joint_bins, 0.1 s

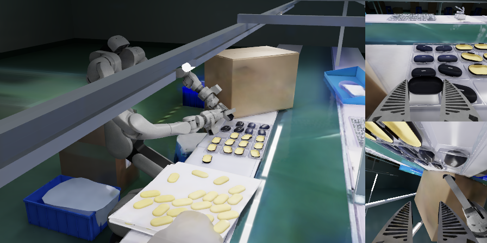R joints -47 -21 -73 -85 -156 -10 -5, 520 311 137, 37 93 -1, -88 35 -32, 64. L joints 123 49 -37 -128 -70 50 14, 496 442 54, 77 0 -63, 1 -100 2, 84. Camera 971 -1660 803, -33 88 -34, 94 35 0

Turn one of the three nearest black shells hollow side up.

128 128 128 128 128 128 128 140 129 128 131 130 132 124 126 155
